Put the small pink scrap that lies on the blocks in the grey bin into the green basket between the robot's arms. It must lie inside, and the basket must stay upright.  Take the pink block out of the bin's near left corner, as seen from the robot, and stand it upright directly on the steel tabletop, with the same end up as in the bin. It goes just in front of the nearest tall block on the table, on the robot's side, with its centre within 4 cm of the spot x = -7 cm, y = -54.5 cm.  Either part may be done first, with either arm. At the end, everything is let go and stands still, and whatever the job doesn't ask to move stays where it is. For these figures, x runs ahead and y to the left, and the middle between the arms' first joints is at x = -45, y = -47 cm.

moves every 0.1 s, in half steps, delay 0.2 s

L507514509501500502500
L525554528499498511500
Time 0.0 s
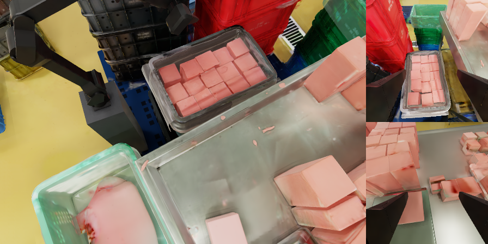C570 R588626171572564527534501406086 L506626379570565530537502407087

L545610558498494523500
L552668581499492534500
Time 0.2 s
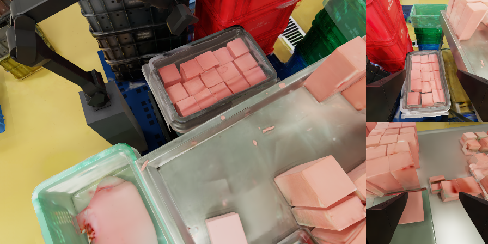C570 R588626171572564527534501406086 L507629380569566530538502407087

L539716595497492540500
L510752595494492543500
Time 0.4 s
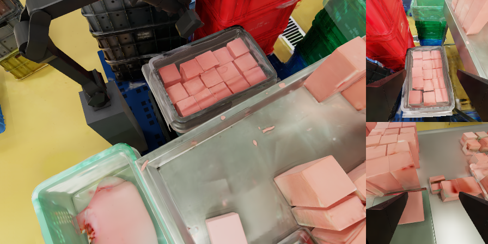C570 R588626172572564527534501406086 L511641386563572530539504408087

L471772583490492546500
L432772563488494545500
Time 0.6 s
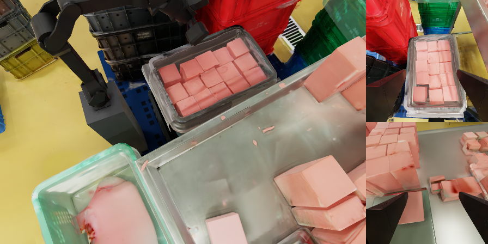C570 R588627172572564527534501406086 L514664395551581531541509409087

L402758536485496544500
L389724511484496538500
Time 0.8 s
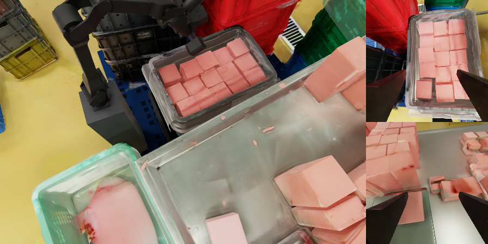C570 R588627172572564527534501406086 L510692403537589528542512410087

L389678490484496532500
L408628482488498524500
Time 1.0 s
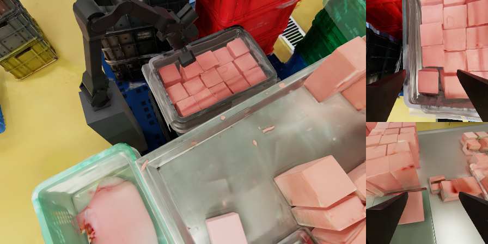C570 R588627172572564527534501406086 L499716405523594524541513410087

L441574483492500515500
L477528494
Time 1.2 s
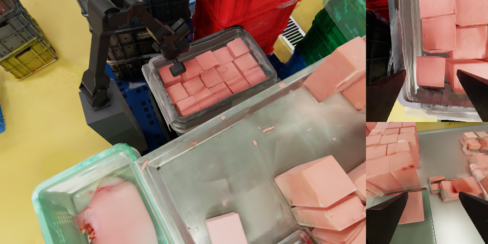C570 R588627172572564527534501406086 L488732404513597519541512410087

L498504499
hold
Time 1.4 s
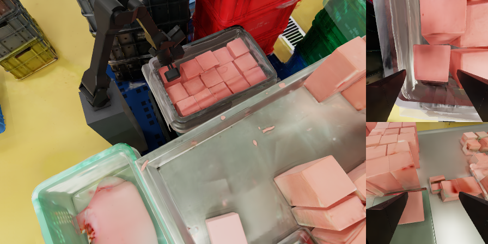C570 R588627172572564527534501406086 L483738402509598516540512409087

hold
hold
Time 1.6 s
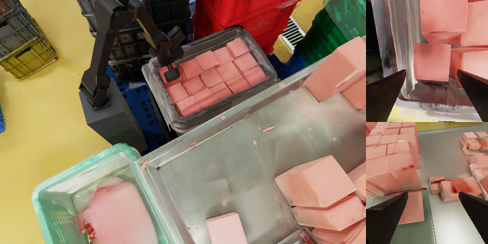C570 R588627172572564527534501406086 L483739402508598516540512409087

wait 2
L502512501
L504524501
L504530501
L504530501
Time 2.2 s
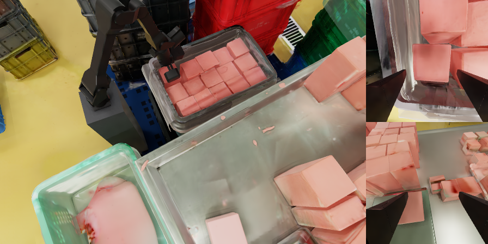C570 R588627172572564527534501406086 L483740402509598516540512409087

L505528503
L504518501
